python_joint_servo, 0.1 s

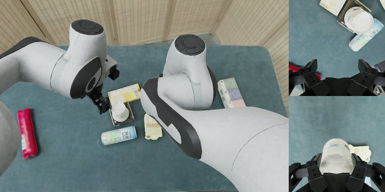R joints 7 4 5 -133 0 138 56, 504 -145 178, 1 0 -100, -100 -2 -1, 60. L joints -7 4 -9 -126 7 113 -26, 453 139 210, -23 17 -96, -63 -78 1, 85. Camera 235 -37 870, 35 -2 -93, 0 -100 2
right.servo_j([0.115, 0.066, 0.096, -2.330, -0.005, 2.404, 0.975])
right.gripper.move(0.060)
left.servo_j([-0.123, 0.063, -0.161, -2.196, 0.121, 1.974, -0.457])
left.gripper.move(0.085)

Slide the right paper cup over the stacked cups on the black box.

right.servo_j([0.158, 0.025, 0.136, -2.318, -0.005, 2.342, 1.058])
left.servo_j([-0.085, -0.001, -0.122, -2.265, 0.150, 1.993, -0.388])
